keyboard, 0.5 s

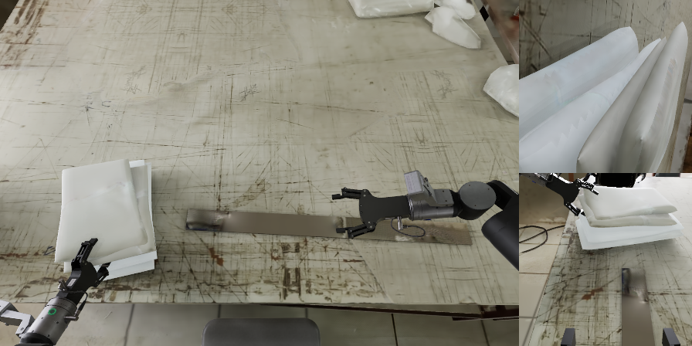R 178 630 237, -95 30 1, 0 -1 100, 69. L -397 754 176, 9 48 87, -12 -86 49, 69. Camera 884, 0 88 47, 100 0 0

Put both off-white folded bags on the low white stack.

L> d1 r1 s6
